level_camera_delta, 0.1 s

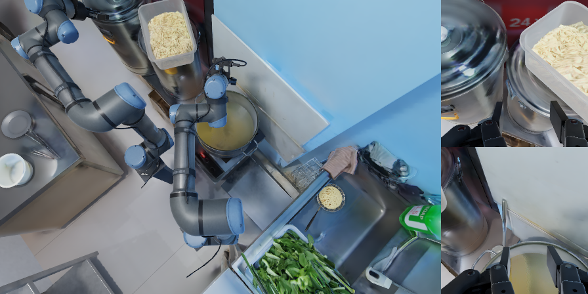R 13 967 597, 11 77 63, 98 2 -20, 40. L -572 899 892, 37 74 55, 88 -10 -47, 50. Camera 1510, 0 97 25, 100 0 0

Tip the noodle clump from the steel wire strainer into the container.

R548503427496517501499 L461479467512526496501
